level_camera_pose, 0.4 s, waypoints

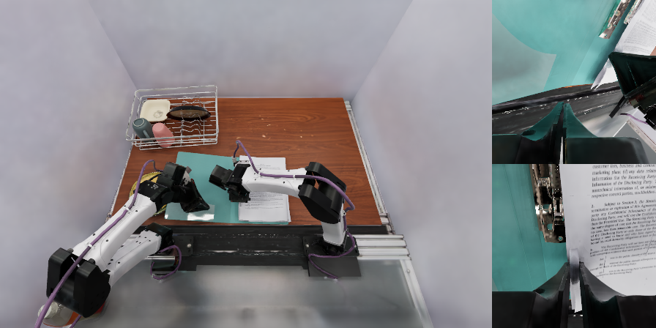R -20 815 288, 2 95 32, 100 -1 -2, 8. L -148 768 244, 48 85 21, 77 -52 36, 0. Camera 854, 0 88 48, 100 0 0
R495704322502595532600499498008 L463692311548585521577448536000

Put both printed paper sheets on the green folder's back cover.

R493706321503596529600497498000
